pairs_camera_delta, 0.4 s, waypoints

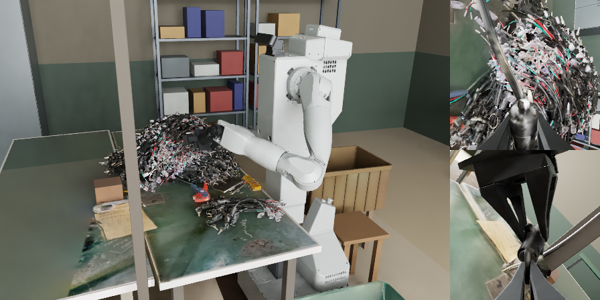R -125 -25 1927, -50 27 -82, -61 -78 12, 5. L -155 -21 1874, -61 30 73, -23 -95 19, 23. Camera 881, 0 -94 -34

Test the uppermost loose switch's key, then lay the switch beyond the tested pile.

R: position x=+2 y=-1 z=-1 rotation rx=+12.1 ry=-0.6 rz=+14.2 grip=-5 | L: position x=+0 y=+0 z=-1 rotation rx=-0.1 ry=+0.3 rz=+0.0 grip=-23
